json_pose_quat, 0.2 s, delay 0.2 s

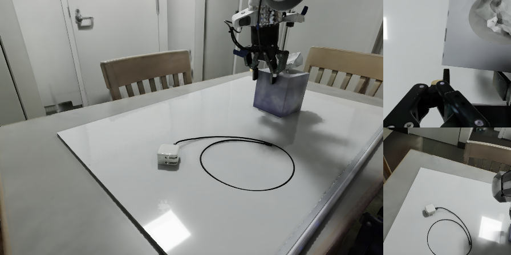R 595 -124 114, 0 -22 -97, -100 -5 1, 59. Camera 170 509 318, 69 -56 -46, -62 -78 2
{"arm": {"position": [0.595, -0.124, 0.114], "rotation": [0.082, 0.720, -0.685, 0.078], "gripper": 0.059}}

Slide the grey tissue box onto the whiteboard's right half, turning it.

{"arm": {"position": [0.575, -0.184, 0.117], "rotation": [0.079, 0.731, -0.673, 0.085], "gripper": 0.060}}
